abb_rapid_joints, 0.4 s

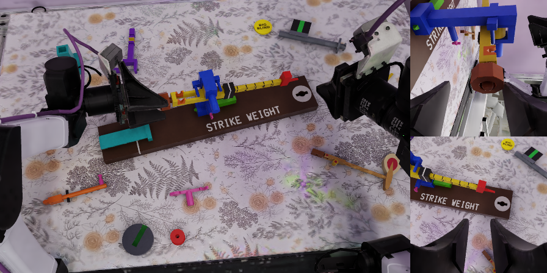R joints 8 52 49 -21 -15 -6, 301 -221 244, 84 37 -39, 40 -92 0, 28. L joints -8 107 50 31 69 -58, 342 90 131, 19 -97 -15, -10 -17 98, 62. Camera -47 19 813, 42 -2 -91, -7 -100 -1
T_ROB_R: MoveAbsJ [8.2,51.7,49.1,-21.1,-14.8,-5.7], vmax, fine, tool0;
T_ROB_R: g_MoveTo 28.3;
T_ROB_L: MoveAbsJ [-8.2,107.1,49.7,31.2,69.5,-57.8], vmax, fine, tool0;
T_ROB_L: g_MoveTo 62.0;

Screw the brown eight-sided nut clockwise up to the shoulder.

T_ROB_R: g_MoveTo 28.6;
T_ROB_L: MoveAbsJ [-7.7,107.4,51.5,32.2,69.9,-67.1], vmax, fine, tool0;
T_ROB_L: g_MoveTo 62.8;
